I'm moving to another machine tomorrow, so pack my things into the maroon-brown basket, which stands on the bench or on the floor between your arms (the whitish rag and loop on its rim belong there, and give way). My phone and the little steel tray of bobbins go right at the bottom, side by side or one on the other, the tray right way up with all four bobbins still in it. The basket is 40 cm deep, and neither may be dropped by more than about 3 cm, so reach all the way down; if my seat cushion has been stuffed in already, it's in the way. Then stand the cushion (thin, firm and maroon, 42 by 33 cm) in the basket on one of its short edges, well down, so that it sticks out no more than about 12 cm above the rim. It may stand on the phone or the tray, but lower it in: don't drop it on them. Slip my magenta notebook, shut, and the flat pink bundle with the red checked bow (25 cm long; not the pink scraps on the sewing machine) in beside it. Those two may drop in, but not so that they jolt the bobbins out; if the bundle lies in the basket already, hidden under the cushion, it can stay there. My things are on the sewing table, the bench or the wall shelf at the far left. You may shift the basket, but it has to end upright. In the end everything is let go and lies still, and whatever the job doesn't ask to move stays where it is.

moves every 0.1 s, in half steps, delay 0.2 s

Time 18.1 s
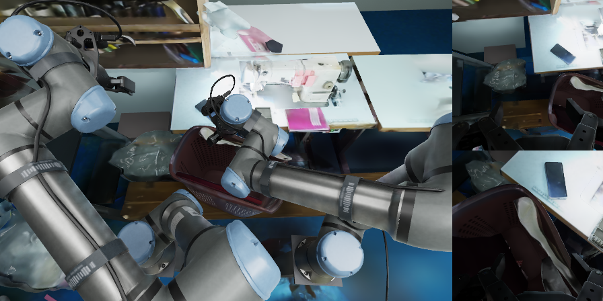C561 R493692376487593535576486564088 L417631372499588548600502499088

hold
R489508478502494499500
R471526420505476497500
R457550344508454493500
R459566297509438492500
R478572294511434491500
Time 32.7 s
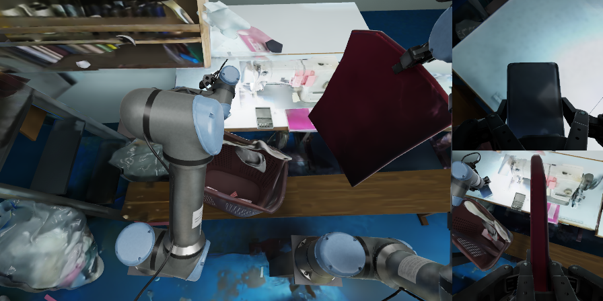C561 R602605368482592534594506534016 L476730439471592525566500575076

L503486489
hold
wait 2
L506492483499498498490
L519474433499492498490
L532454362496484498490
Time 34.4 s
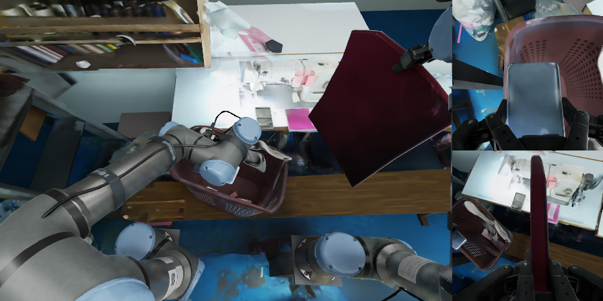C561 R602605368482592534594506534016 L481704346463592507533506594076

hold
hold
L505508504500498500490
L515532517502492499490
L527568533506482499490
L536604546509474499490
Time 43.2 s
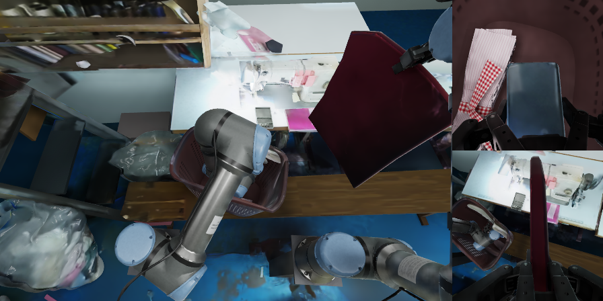C561 R602605368482592534594506534016 L497810372460591509506493600076

L500510500
L501508502
L501506502
L501506502
L500506500
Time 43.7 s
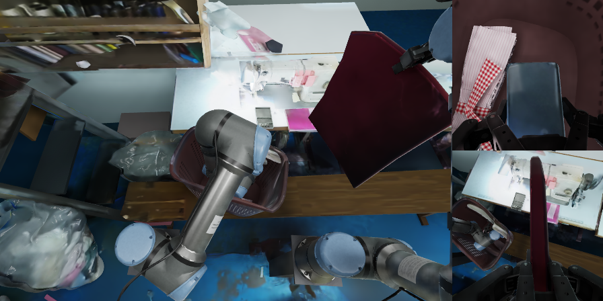C561 R602605368482592534594506534016 L497812372460591509506493600076

L500506500
L500506500
L501506502
L501506502
L500506500
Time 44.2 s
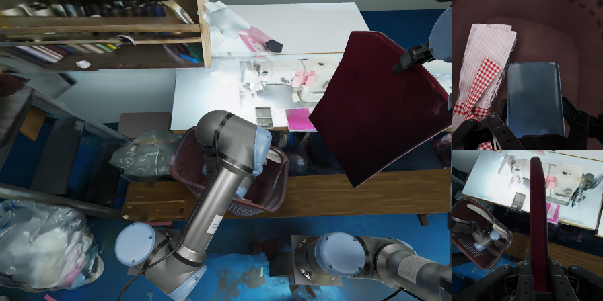C561 R602605368482592534594506534016 L497814372460591509506493600076

L500504500
L500504500
L501506502
L500506500
L501506502
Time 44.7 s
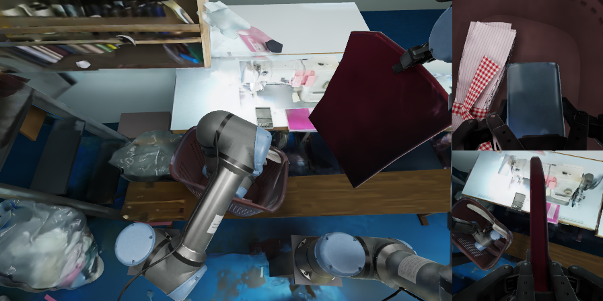C561 R602605368482592534594506534016 L497815372460591509506493600076

L500504500
hold
hold
hold
hold
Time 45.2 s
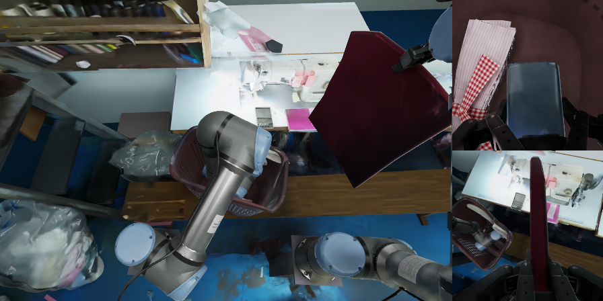C561 R602605368482592534594506534016 L497816372460591509506493600076

L500500500500502500514
L500500500500502500508
L500500500500502500508
hold
hold
hold
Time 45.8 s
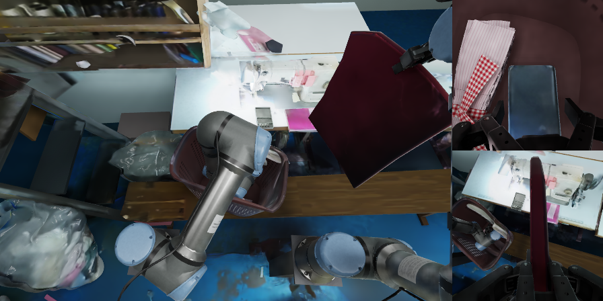C561 R602605368482592534594506534016 L497816373460591509507493599085

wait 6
L500488500
L499478498
L500468500
L501466502
L501466502
L501466502
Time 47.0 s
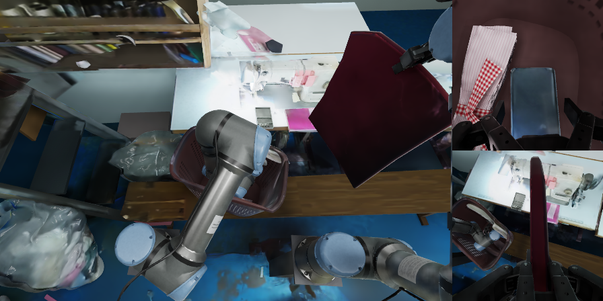C561 R602605368482592534594506534016 L496813372460591509507493600084

L503476501
L504488502
L502496503
L502498503
L502498503
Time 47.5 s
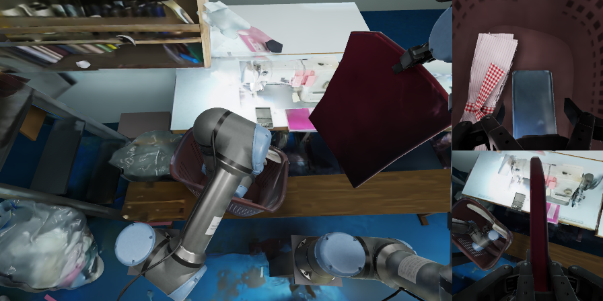C561 R602605368482592534594506534016 L497808372460591509508493599084

L502498503
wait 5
L497482495498498501500
L492440482493496504500
L481388460489494509500
L472352440486492511500
L465344425486492511500
L462364425486492508500
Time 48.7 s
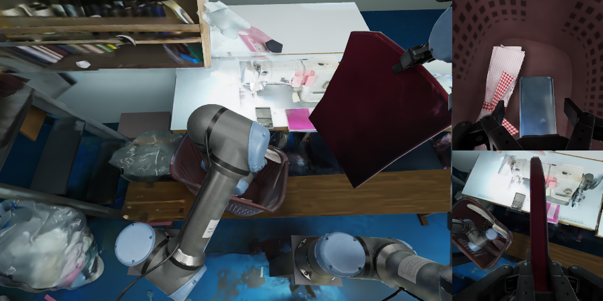C561 R602605368482592534594506534016 L495794368457590504505498600084

L471408443490494506500
L485458471495498503500
L496490493
hold
hold
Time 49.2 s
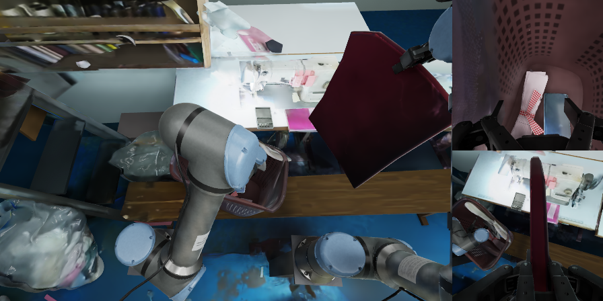C561 R602605368482592534594506534016 L489771356452588495500506600084

hold
hold
L498490504
L493460516499508498500
L485418530499516494500
L475376540499524491500
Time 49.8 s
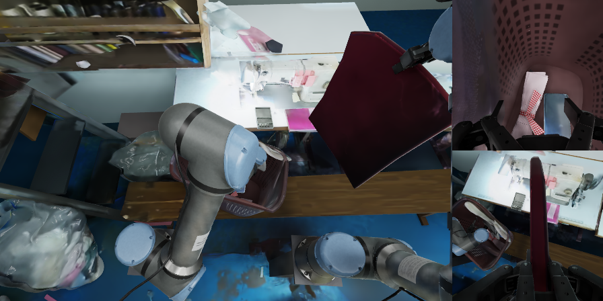C561 R602605368482592534594506534016 L489770356452588495501507600084

L463350540499530491500
L450334534500534493500
L442332523500536493500
L436338510501534495500
L438354497501534497500
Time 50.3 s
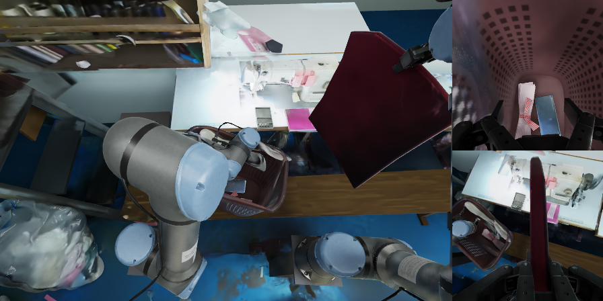C561 R602605368482592534594506534016 L481740364458591504523506597084

L443380490503530501500
L455410487501522502500
L471446490501514502500
L485476495
L495496499
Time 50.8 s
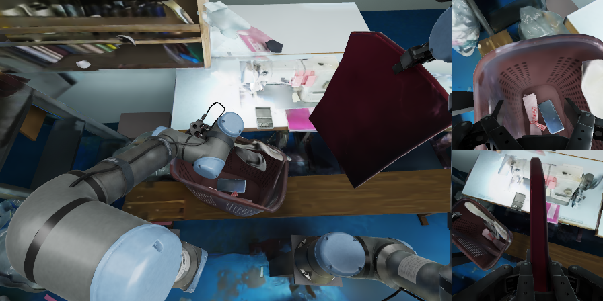C561 R602605368482592534594506534016 L469711363461591515545505589084

hold
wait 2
L506500510499502498500
L525498539499510498500
L554496580498522497500
L585498620499534494500
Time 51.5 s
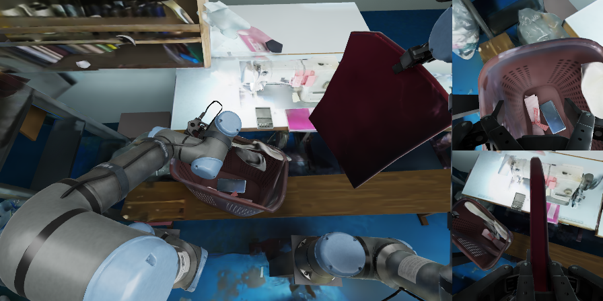C561 R602605368482592534594506534016 L468710364462591516548505588084

L612506650498546492500
L634518672498554492500
L652534682499560494500
L662552683500562496500
L668570675502564496500
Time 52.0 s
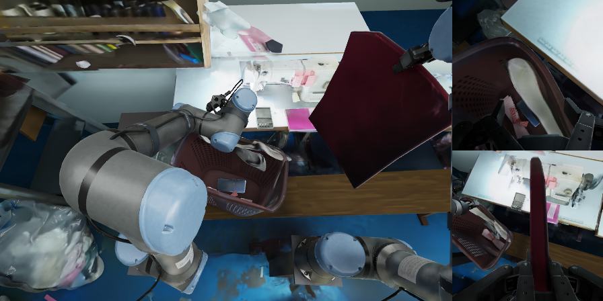C561 R602605368482592534594506534016 L487710390471593524570504571084

L667582661503562498500
L659590639504560500500
L643590615504554500500
L619584588506546499500
L591566563504534500500
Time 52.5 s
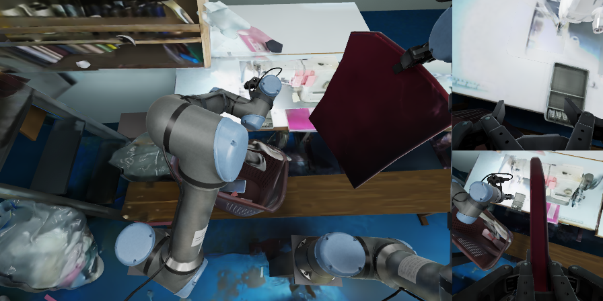C561 R602605368482592534594506534016 L528728432490593536597501525084

L557544534503522501500
L527520514501510502500
L508506502
hold
hold
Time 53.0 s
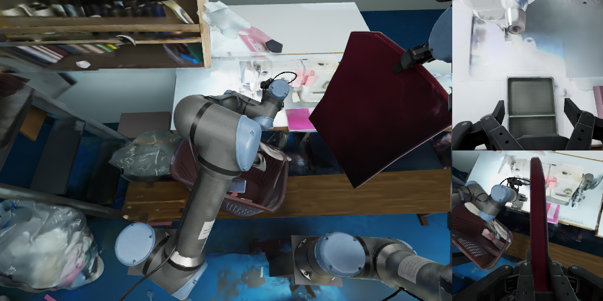C561 R602605368482592534594506534016 L543739443498592540600500505084

hold
L501504502500500500492
L498508501500500500492
L498508501500500500492
L497508502
L497508502
